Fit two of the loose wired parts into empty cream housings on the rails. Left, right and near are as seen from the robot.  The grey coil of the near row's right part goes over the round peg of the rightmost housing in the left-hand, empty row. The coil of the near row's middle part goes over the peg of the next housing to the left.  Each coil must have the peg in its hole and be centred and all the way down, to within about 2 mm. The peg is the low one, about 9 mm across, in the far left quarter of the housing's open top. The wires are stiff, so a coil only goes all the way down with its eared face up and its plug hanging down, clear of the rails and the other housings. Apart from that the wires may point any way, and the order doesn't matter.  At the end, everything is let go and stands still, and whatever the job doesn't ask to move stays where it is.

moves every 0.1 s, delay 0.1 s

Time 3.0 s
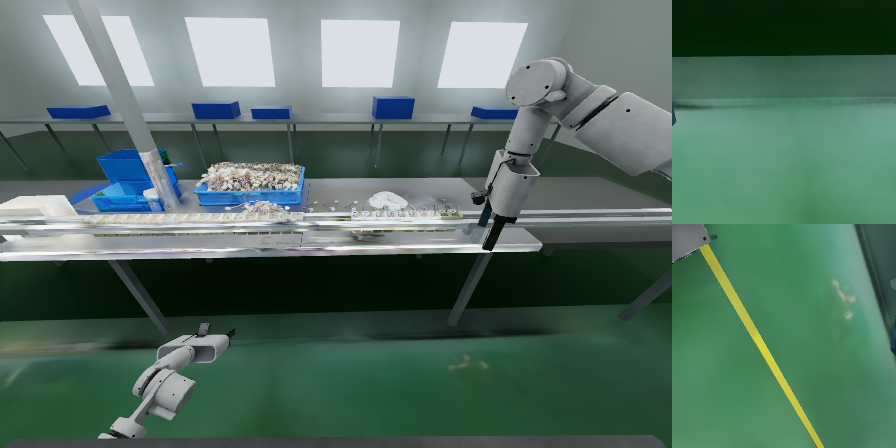C534 R590587360503600499537500593094e619529307 L393699364498567574600500502094e390645235 E493534

E299521
E299521
E342508
E412500
E475500
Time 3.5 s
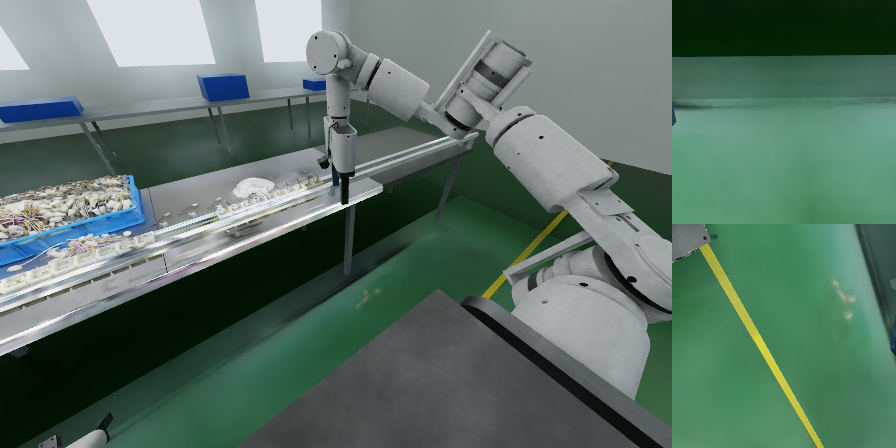C538 R502585393503600501476500597094e557527366 L339697282456567560580500559094e412643175 E464538

hold
hold
B505500504
B510500509
B515500513
B518501515
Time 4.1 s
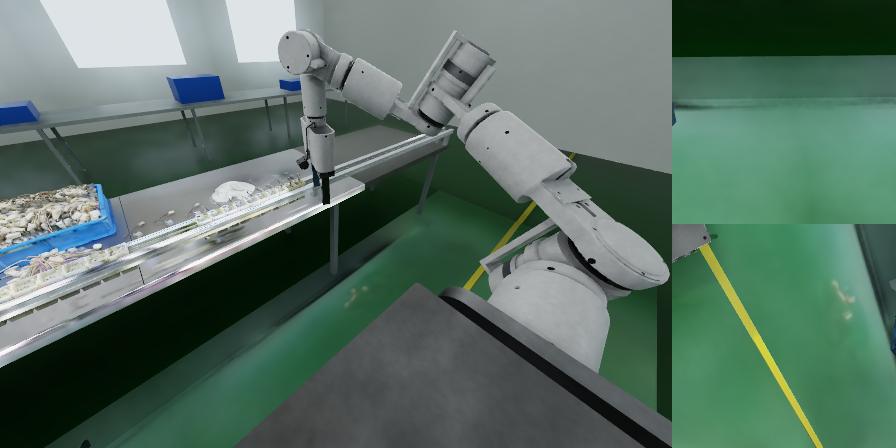C538 R487585393503600501468500595094e544527372 L335697268450567555575500567094e417643168 E460538

B519501517
B519501518
B519502518
B519502518
B519502518
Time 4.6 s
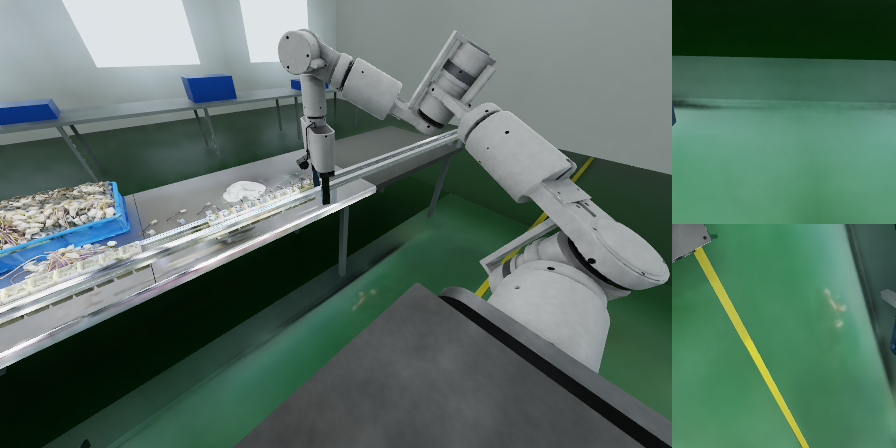C538 R488585393503600501468500595094e545527371 L335697268451567556575500566094e416643168 E460538

B519502518
B519502518
B519502517
B519501517
B519501517
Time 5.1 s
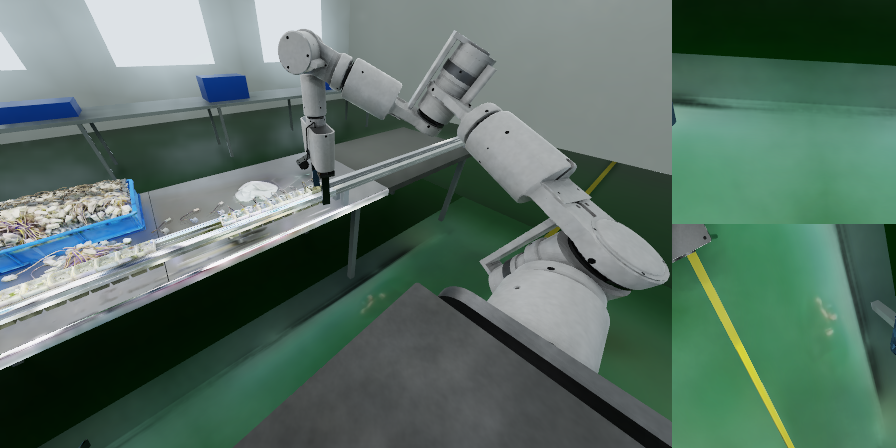C538 R487584394503600501467500595094e544526373 L336696268450567555574500567094e417642169 E460538

B519501518
B519502518
B519502518
B520502518
B520502518
